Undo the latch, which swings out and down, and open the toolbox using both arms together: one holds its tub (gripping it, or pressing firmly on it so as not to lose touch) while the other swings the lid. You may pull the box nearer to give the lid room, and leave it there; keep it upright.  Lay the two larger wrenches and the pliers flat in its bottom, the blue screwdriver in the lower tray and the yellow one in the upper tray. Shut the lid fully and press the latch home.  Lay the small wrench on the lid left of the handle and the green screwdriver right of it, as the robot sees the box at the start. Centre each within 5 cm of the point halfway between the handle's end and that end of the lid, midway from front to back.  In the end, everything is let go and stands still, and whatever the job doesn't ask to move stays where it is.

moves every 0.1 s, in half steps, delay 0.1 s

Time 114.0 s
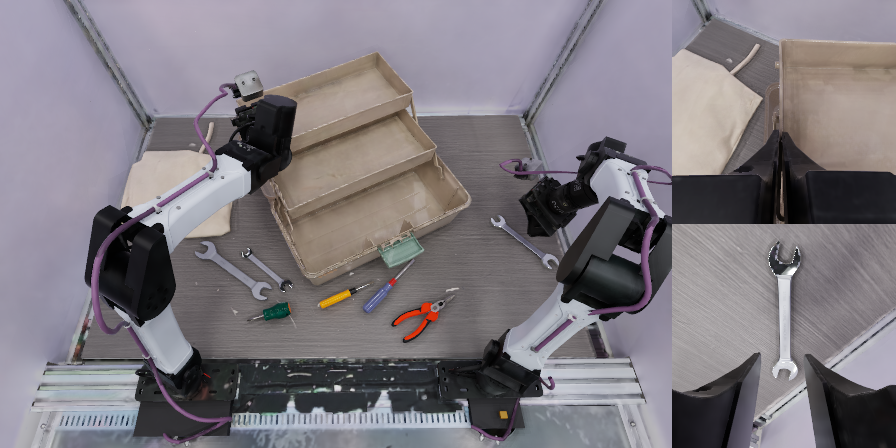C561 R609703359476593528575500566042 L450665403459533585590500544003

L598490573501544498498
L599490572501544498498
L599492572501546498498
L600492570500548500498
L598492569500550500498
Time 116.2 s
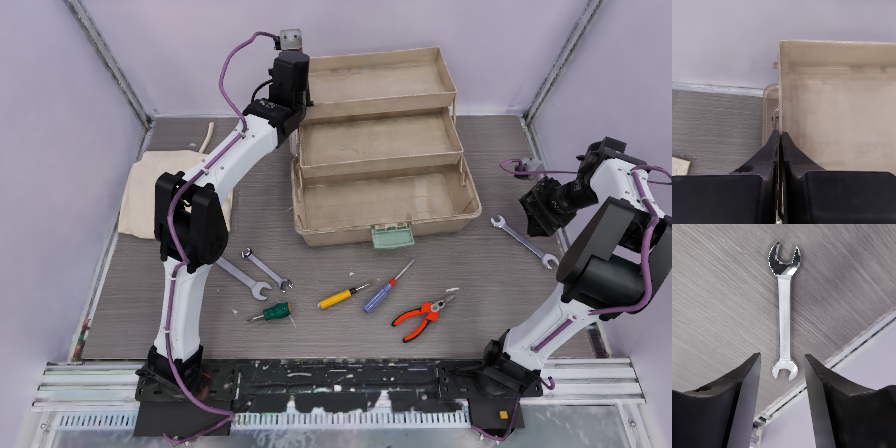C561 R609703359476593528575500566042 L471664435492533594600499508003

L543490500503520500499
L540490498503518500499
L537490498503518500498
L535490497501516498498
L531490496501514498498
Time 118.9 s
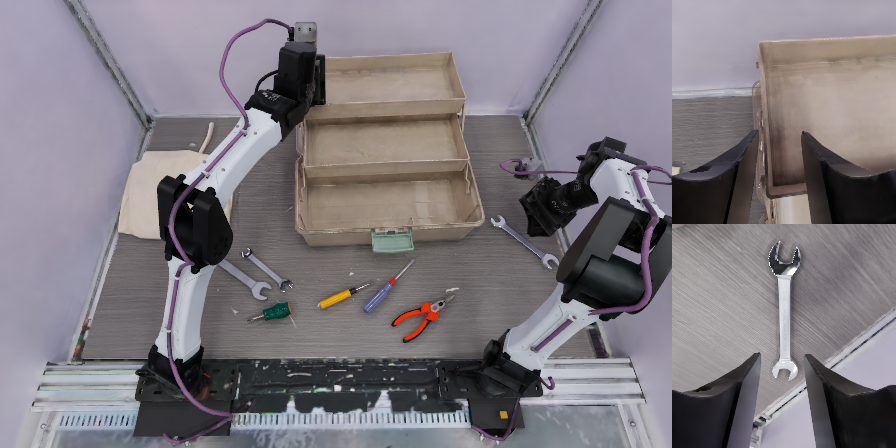C561 R609703359476593528575500566042 L479660432506537593600500494041

L384432486512494497500
L378442494513494500500
L385454494512494501500
L417464496510494503500
L441470497508492503500
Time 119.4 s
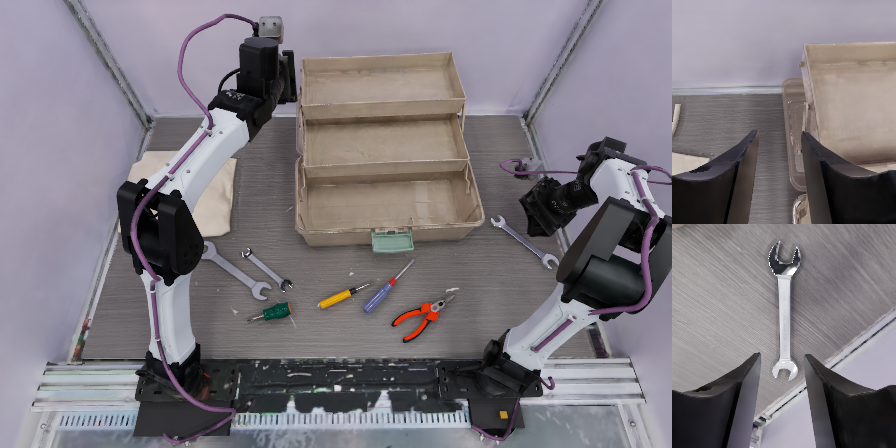C561 R609703359476593528575500566042 L463655428505536593600498496041

L460470499508492503500
L467472500508494503500
L467472500508494503500
L467472500508494503500
L467472500508494503500
L466472501508494503500
L472472501508494503500
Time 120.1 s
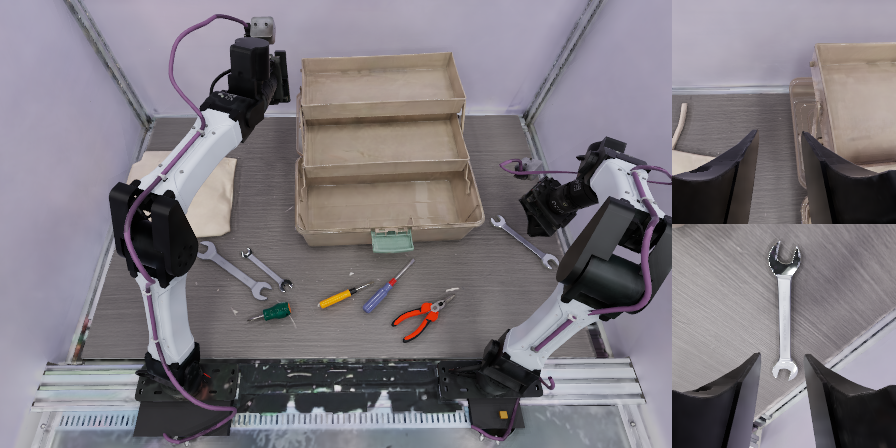C561 R609703359476593528575500566042 L461654428504536593600498496041

L476474502508494503500
L482484501504496501500
L490496503
L496508502
L499512502
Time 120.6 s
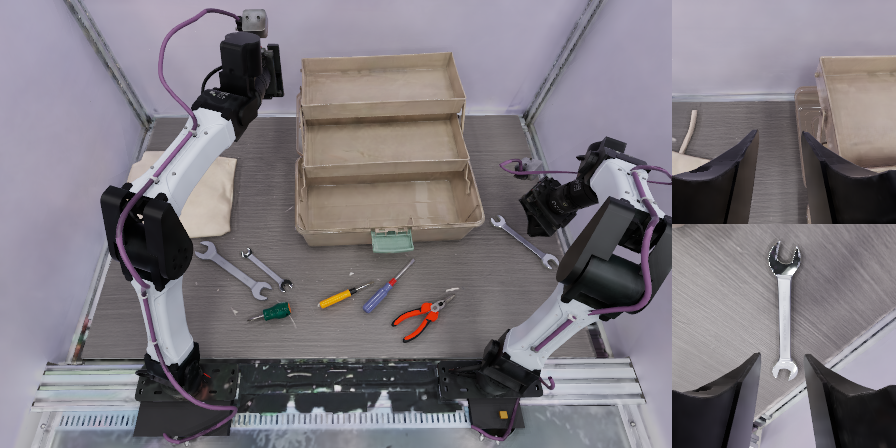C561 R609703359476593528575500566042 L458649428503532595600499497041

L500510500
L499510502
L500510500
L500510500
L502510501
L502510501
L502510501
L502510501
L502510501
L502510501
L502510501
L502508501
L502508501
L502506501
L502506501
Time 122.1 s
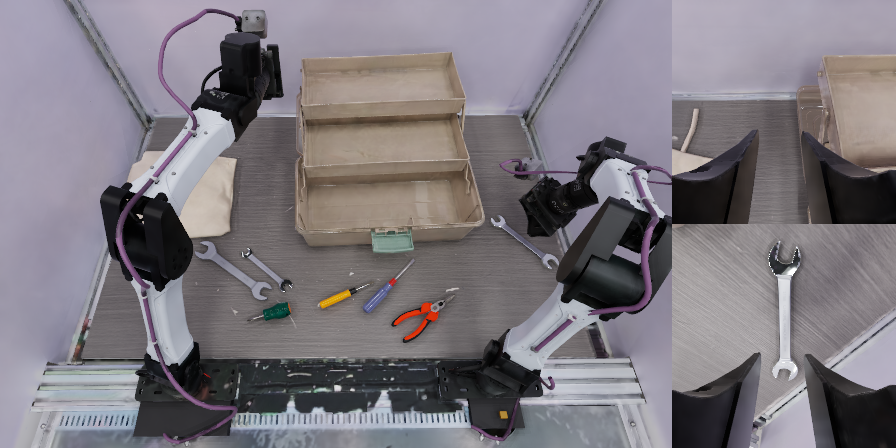C561 R609703359476593528575500566042 L457650428503532595600499498041

L502504501
hold
hold
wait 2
R509526512504498498500 L487522467488488493506
R516552525508498496500 L476546433475478486506
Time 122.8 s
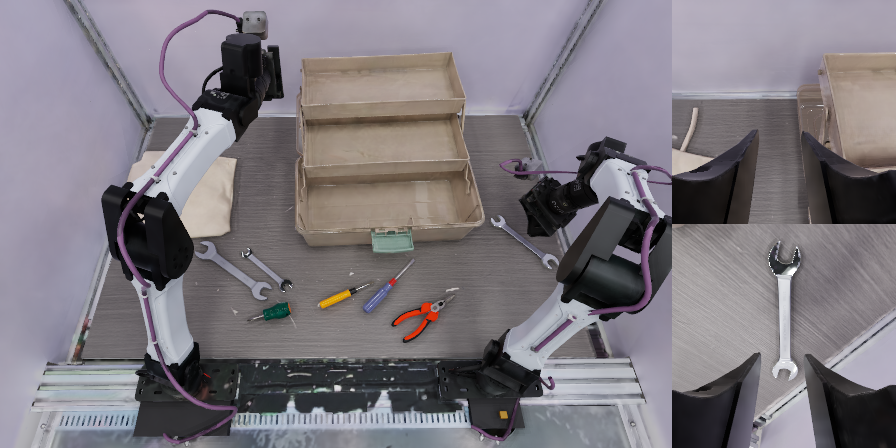C561 R609703359476593528575500566042 L458651428502533594600499498041

R514570521507498498500 L456576384460464479505
R509584515 L442580343453454476500
R504582505499498502500 L438556325457446474500
R502572501 L442540321464444475500
R503558500498498503500 L446550321463444476500
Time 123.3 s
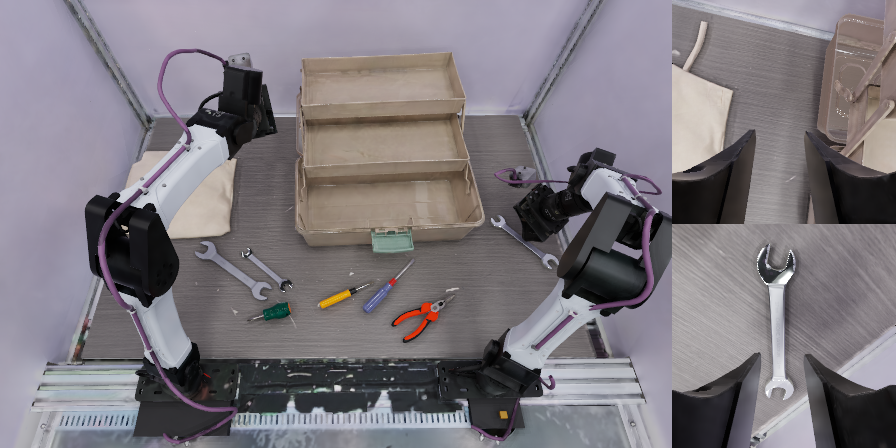C561 R610712361477593530575497566042 L449669408488558581598492520047

R503550500 L445570320460444477500
R504548498 L445580320456444478500
R504550495 L445584320456444478500
R502542491495500504500 L446580319456442478500
R499534489495500504500 L446576319456440478500
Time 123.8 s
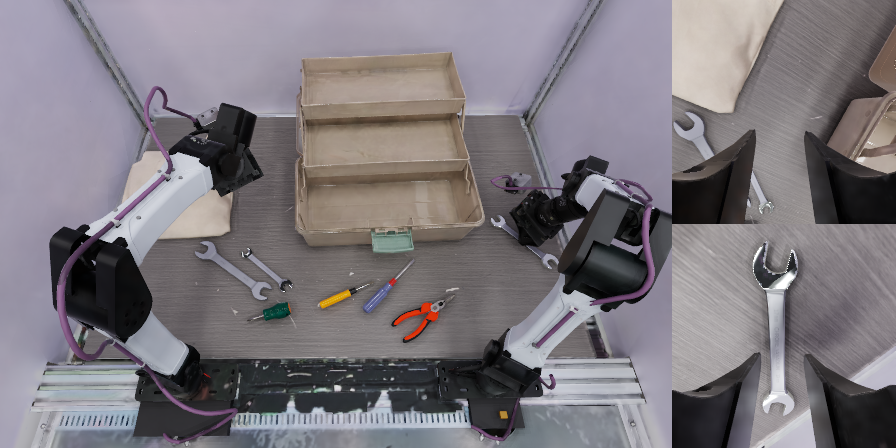C561 R610718361477593530575497566042 L440683377475578557585490551047

R497528490495500504500 L452578321457438477500
R497526490495500504500 L457582324457438477500
R499522492495500504500 L469582364468450480500
R501522493 L481576407479464484500
R501522493495500504500 L490548444489480491500
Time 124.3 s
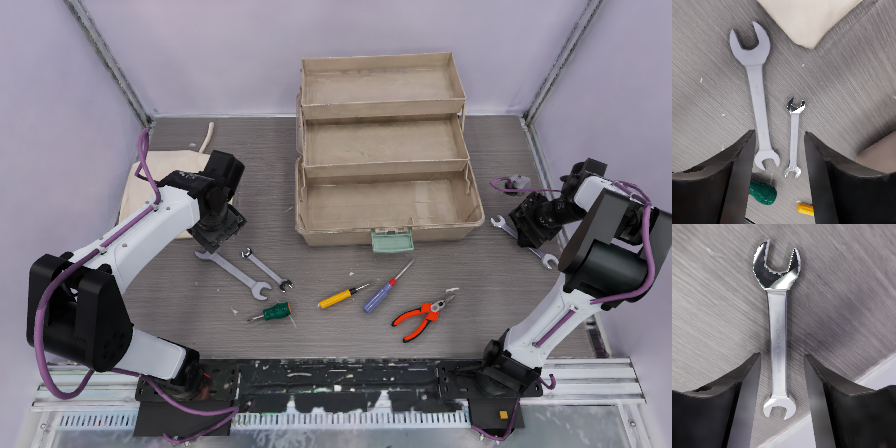C561 R610719360477593530575497566042 L431699349470591527563497577047

R499520494 L493524467492490497500
R499514494 L497502485
R500506497 L497498488
R500506497 L497498488
R500506497 L497498488
R500504497 L497498488
R500504497 L497498488
R500506497 L497498488
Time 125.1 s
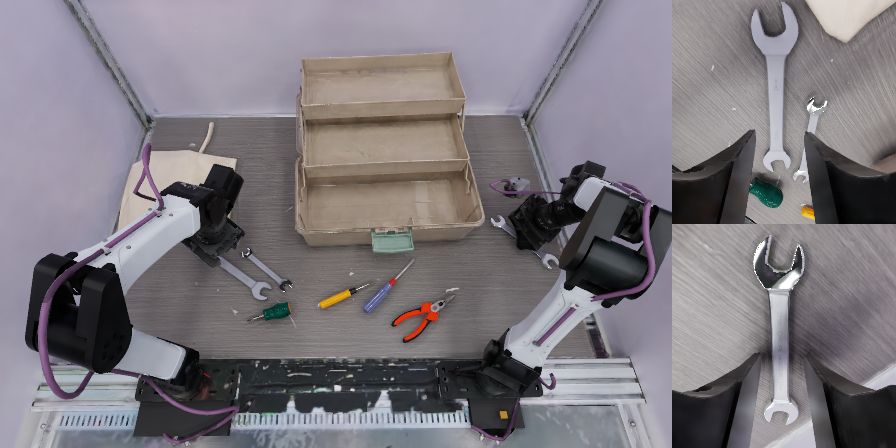C561 R610721360476593528575500566042 L431704345470593522559500581047

R500506497 L497498488
R500504497 L497500490
R500504497 L497502490
R500504497 L498502493
R498504499 L498502493
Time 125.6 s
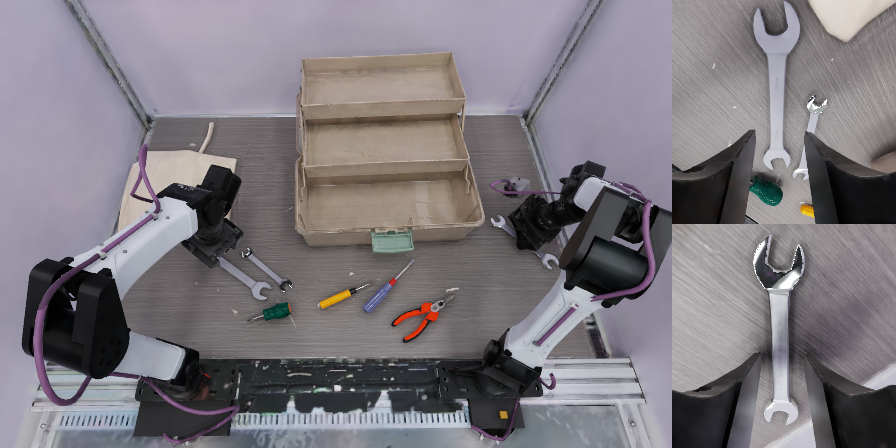C561 R610721360475593528575500566042 L430703344471593522558499581047

R500504497 L498502496
R500504497
R500504497
R498504499500500500460
R498504499500500500460
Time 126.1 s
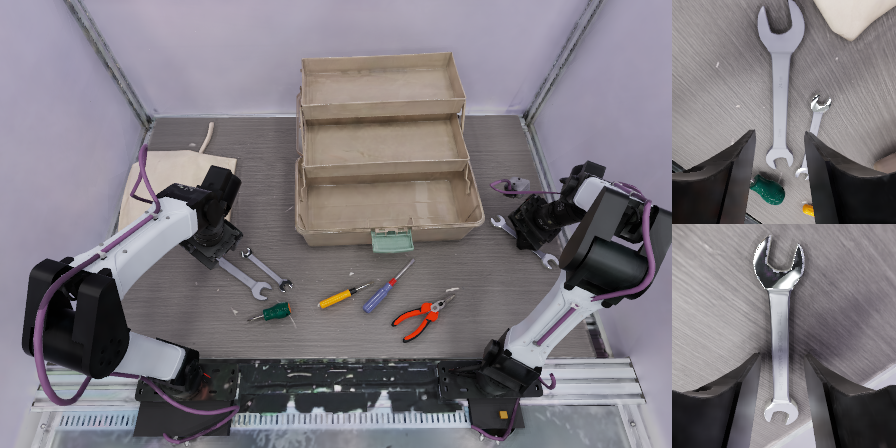C561 R610721360475593528575499566036 L430703343471593521558500581047

R500504497498500499471
R496504492496500502486
R496504492496500502486
R496504492496500502486
R496504492
R496504492
R496504492
R496504492
R496504492
R496504492
R496504492
R496504492
R491476483492500504490
R484450472487500507490
R482418474489508504490
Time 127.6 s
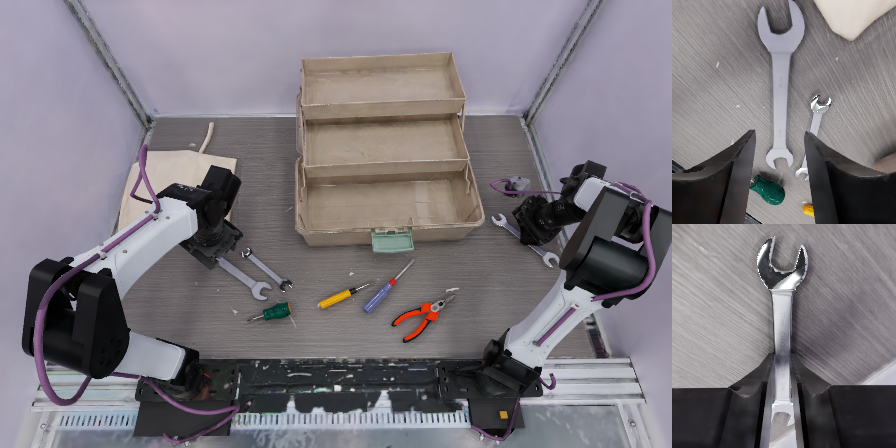C561 R611721360476593529575499567015 L430703343471593521558500581047

R485384481494514501490
R486348502511536489490
R490316523527554478490
R473310525538562477490
R451326518542564482490
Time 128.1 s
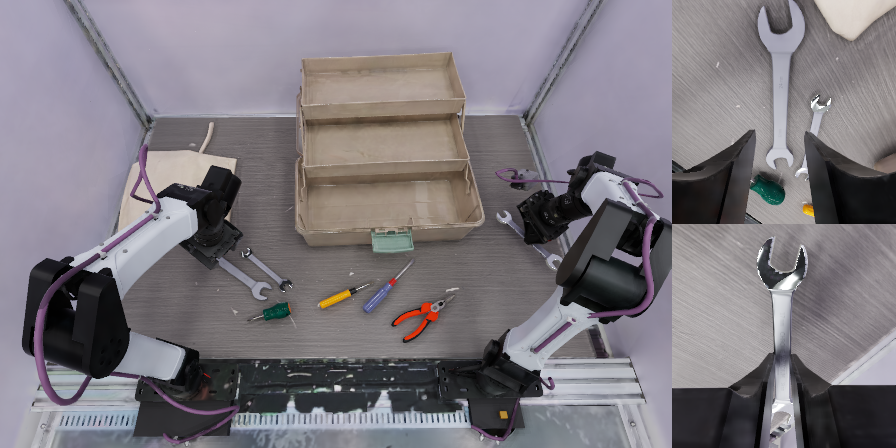C561 R607706356480593530583500556015 L430704343471593521558500581047

R434362504537554491490
R424390497531546499490
R417410496525528504490
R409420500519512505490
R398432497509490505490
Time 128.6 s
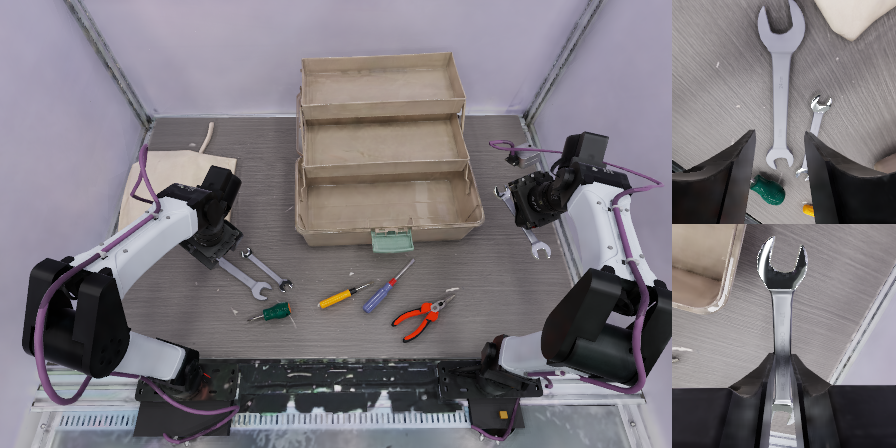C561 R593687356492587548593489536015 L430704343471593521558500581047

R391442491498474506490
R391448491489458504490
R393442498488448503490
R388442507485436503490
R381452504482426504490
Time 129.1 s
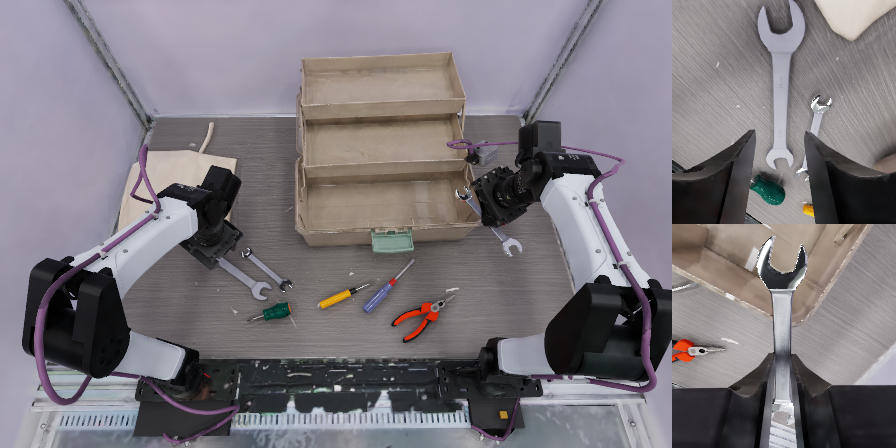C561 R572683354479591536583497556015 L430704343471593521558500581047

R364456498478414506490
R350460495475404509490
R333462499479402511490
R322468504482404514490
R327474507491416515490
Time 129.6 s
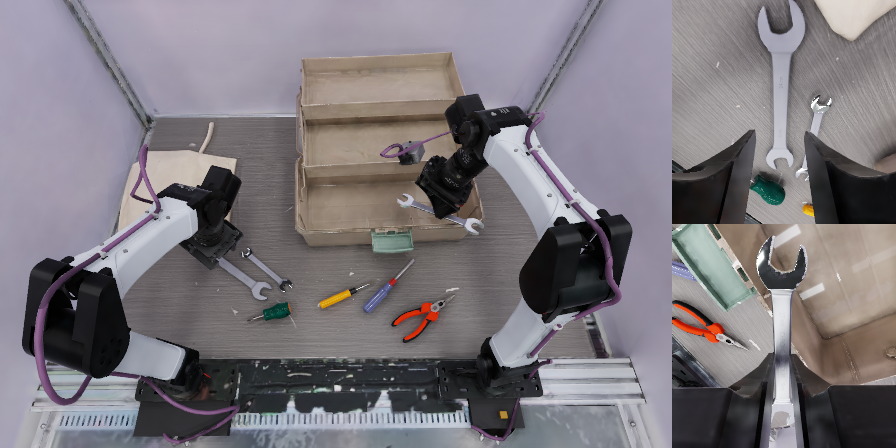C561 R545683358466594503541513590015 L430704343471593521558500581047

R333480509496428515490
R351486509505444514490
R364488508507454513490
R385494507510464513490
R401496509512472514490
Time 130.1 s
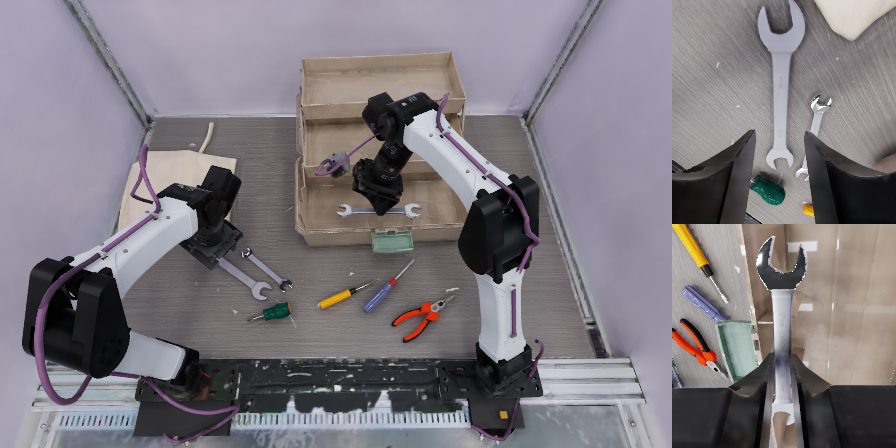C561 R516689362464592484500518598015 L430704343471593521558500581047

R425504512512482514490
R437508519516488515490
R451516528518492516490
R462528529516494515490
R471544521511496511490
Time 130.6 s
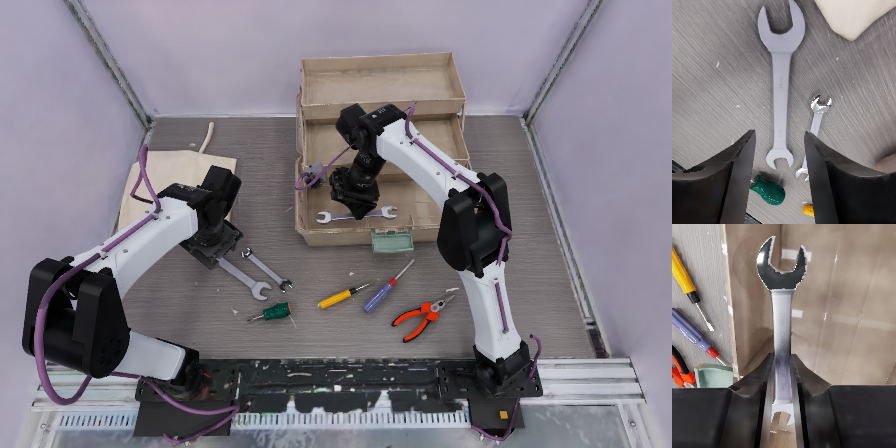C561 R506698364463591482490515598015 L430704343471593521558500581047

R476550522508496509490
R476548522508498509490
R477546523508498509490
R481532518508498509490
R485520513507498508490
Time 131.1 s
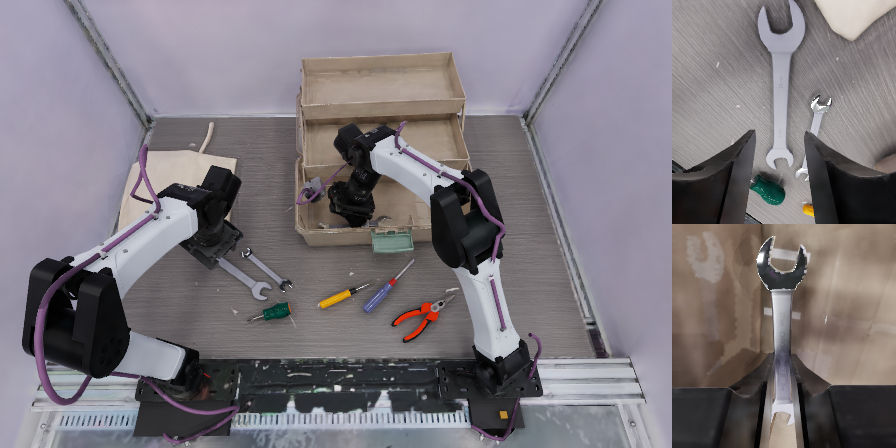C561 R505713366463591482488515598015 L430704343471593521558500581047

R483512515507498508490
R483508515507500508490
R485500509504500508490
R490490503501500506490
R490482500
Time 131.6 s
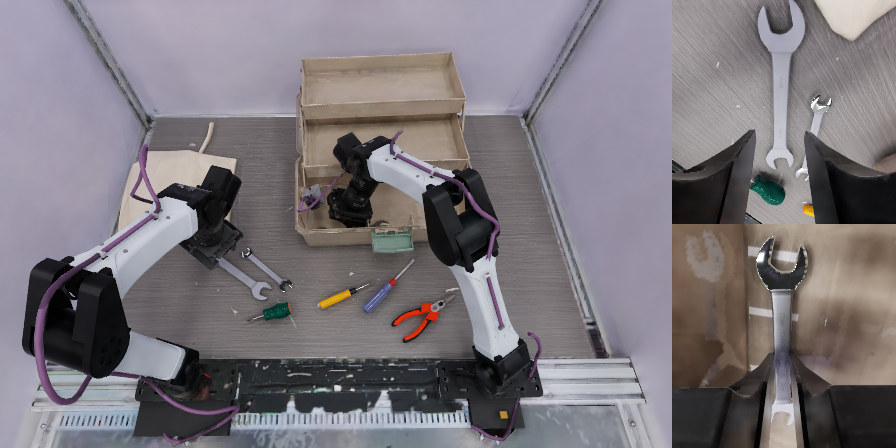C561 R504719367463591482488514598015 L430704343471593521558500581047

R491482498
R493482499
R493482499
R491482498
R491480498
R493482499
R492482501
R492482501
R490482503
R492484504
R495486506
R498490509
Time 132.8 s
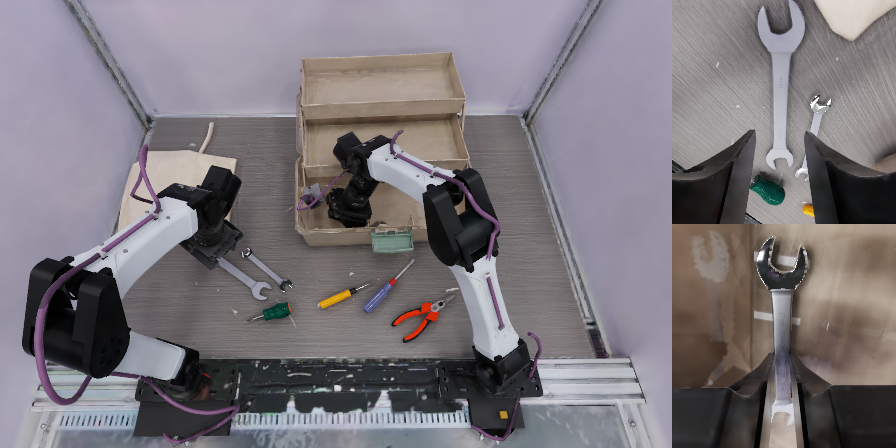C561 R503718366461590481487515598015 L430704343471593521558500582047

R501492506
R502494504
R502496504
R502496504
R502496504
R502496504
R502496504
R502496504
R502496504
R500496503
